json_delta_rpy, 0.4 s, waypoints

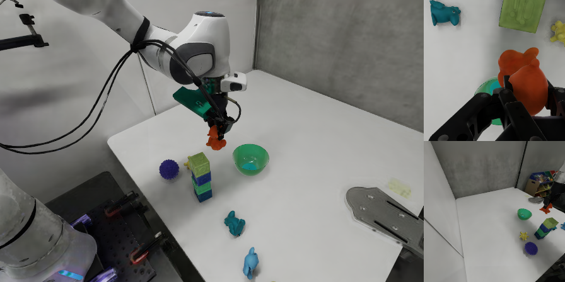R 520 -18 283, 0 -2 -100, 2 100 -2, 34. Camera 180 -409 733, 46 57 -68, 75 -66 -5

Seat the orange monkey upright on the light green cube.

{"arm": {"position": {"x": -60.0, "y": 9.9, "z": 9.9}, "rotation": {"roll": 0.6, "pitch": 0.2, "yaw": -5.9}, "grip": 0.00}}
